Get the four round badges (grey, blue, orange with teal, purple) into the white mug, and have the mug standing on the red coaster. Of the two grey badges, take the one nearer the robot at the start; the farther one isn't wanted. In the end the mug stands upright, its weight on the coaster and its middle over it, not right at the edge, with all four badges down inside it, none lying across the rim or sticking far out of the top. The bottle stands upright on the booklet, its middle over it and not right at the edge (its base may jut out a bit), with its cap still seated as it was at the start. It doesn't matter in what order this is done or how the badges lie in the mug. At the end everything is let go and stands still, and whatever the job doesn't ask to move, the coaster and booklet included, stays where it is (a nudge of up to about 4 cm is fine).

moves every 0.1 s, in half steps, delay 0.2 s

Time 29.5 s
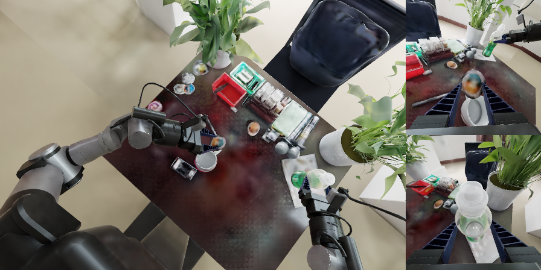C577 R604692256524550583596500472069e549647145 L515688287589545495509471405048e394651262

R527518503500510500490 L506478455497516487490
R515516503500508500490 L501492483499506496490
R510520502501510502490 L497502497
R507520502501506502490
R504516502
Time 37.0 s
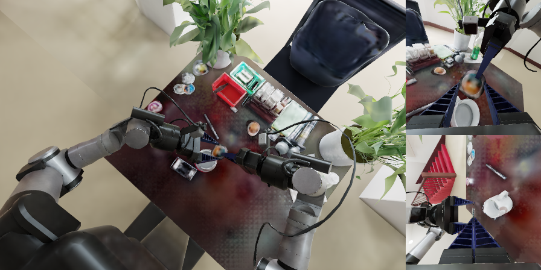C577 R517681277429557541549582471003e548638191 L515683278592537484495469405059e393651260

R517492486496504493498 L445500528502494511500
R501510486492504488498 L445512537503494513500
R485524489491504484498 L447520540503494513500
R474530494491504484498 L453524543503494513500
R475530495493506485498 L454528545502492511500
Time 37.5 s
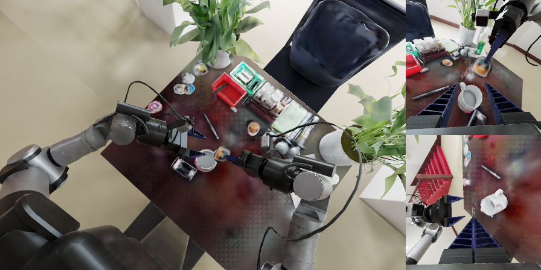C577 R518681274434563541554578467003e549638188 L503683284589545488502471404064e385646260

R475528498493506485498 L454530545502492511500
R475526498493504485498 L451532545502494514500
R477522498494504484498 L453528546502494514500
R480520499491506484498 L453528546503492513500
R480518499493506485498 L453528546503492513500
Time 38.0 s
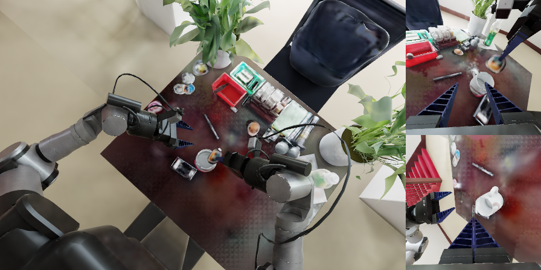C577 R512688273447575539563566458003e547641186 L490691296583556494511473404064e380641262

R484514500494504484498 L453530546502494514500
R489514499493504485498 L453528546503494513500
R489510499491504484498 L455526546502494511500e500498503
R490510498491506484498 L455528546502492511500e501498504
R490508501493504485498 L457526548502492511500
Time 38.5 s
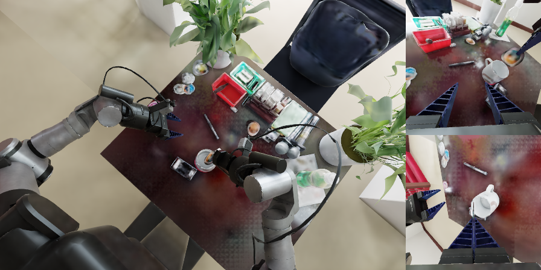C577 R509692273458584535568554450003e546642188 L479699305576564499518476405064e379639264

R493510501493504485498 L455524546503494513500
R494508500491506484498 L455526546503494513500
R493508498491506484498e501482523 L455526546503494513500
R493506501494504484498e500478524 L454528545503494513500
R497508500493504482498 L454528545503494513500
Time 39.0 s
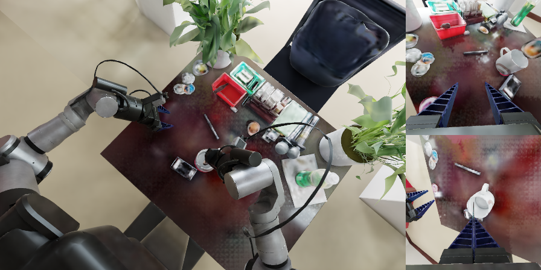C577 R506695273472591530571541443003e543640193 L467706316569573504527481406064e379637266

R496508498491506484498 L454528545503492513500
R498504501495504491498 L455526546503492513500
L455526546502494511500
R506502500e513484502 L458524544502494511500
Re515484503 L460522540500494513500
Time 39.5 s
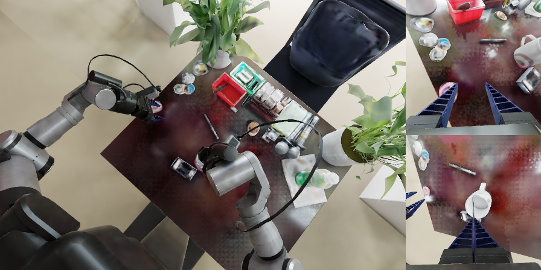C577 R505696273483595526573530439003e542637198 L455714327559580510534486407064e381636269

R507500502 L477512525502496509500
L483510523502496509500
L481512521502496509500
L484506519502496506500
L487506516502496509500
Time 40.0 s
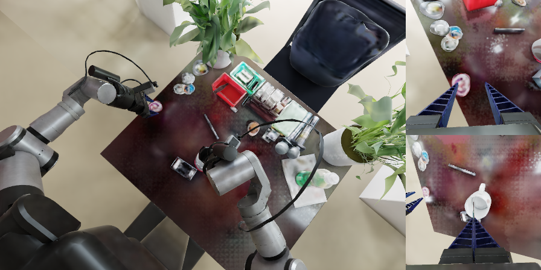C577 R505696273484595526573529439003e543635199 L447719334551585513539490408064e383635272

Re511486501 L487506516502494511500
Re513486502 L493502514502496506500
L494502511502498506500
L492504512502496509500
L494502511502496509500
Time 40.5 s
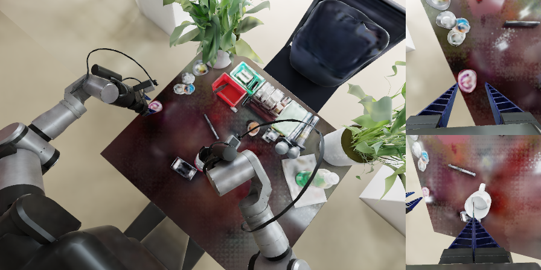C577 R505696273484595526573529438003e545634199 L444721337544588516543494410064e385635273

L498500507
L501500504501498504500
L500504506502498506500
L501506504502498506500
L504504505
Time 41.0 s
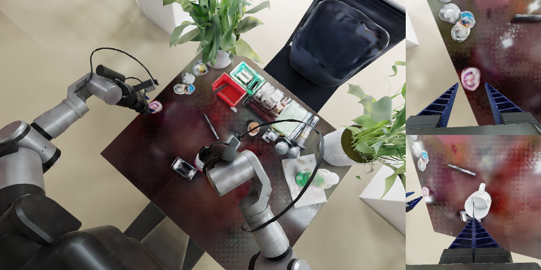C577 R505696273484595526573529438003e545633199 L442723338538591518546498411064e386634274

Re508490501 L505500503
Re508490501 L503498503
L501498504
L503498503
L503498503
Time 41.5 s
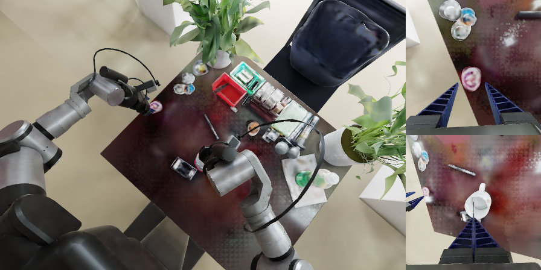C577 R505696273484595526573529438003e546632199 L442724338536591519547500412064e387635275

hold
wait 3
R498520504500500500509 L507512505
R495540510 L512524508
R488556510 L511528506
R485560510 L507528505
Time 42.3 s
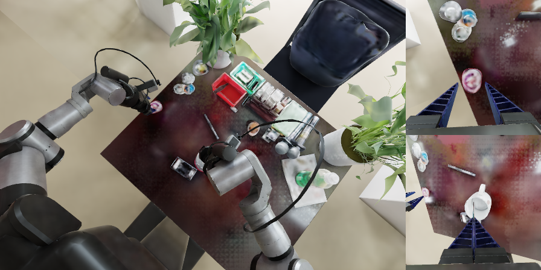C577 R505698274484595526573529438003e545633200 L443725339536591519547500412064e388636275

R487562509 L503522503
R487562509 L498518501
R488556508 L498512501
R488552508 L499510498
R491540505e486498512 L500508500
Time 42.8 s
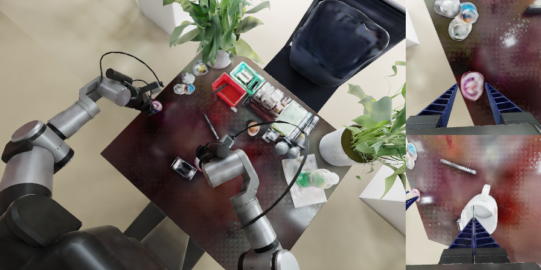C577 R501715277484595526573530438003e538637202 L445731340536591519547500412064e393638275

R493530504e492494512 L500508500
R500514503500500497514 L500504500498500501477
R497504500500498500507 L499502498498500501477
R496500501 L499500498500500500486
L497502497
